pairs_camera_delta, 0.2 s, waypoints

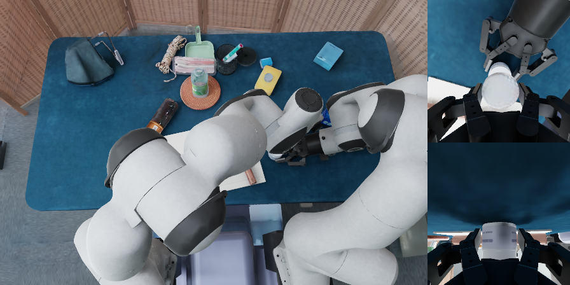R 235 35 1155, -87 23 43, 8 94 -32, 53. L 225 4 1064, 0 32 95, 52 81 -28, 50. Camera 1126, 0 -32 -95

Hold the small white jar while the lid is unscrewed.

R: position x=+2 y=-1 z=-4 rotation rx=+0.3 ry=-0.1 rz=+0.2 grip=+24 | L: position x=+1 y=-1 z=+0 rotation rx=-0.2 ry=+0.2 rz=+0.4 grip=-40
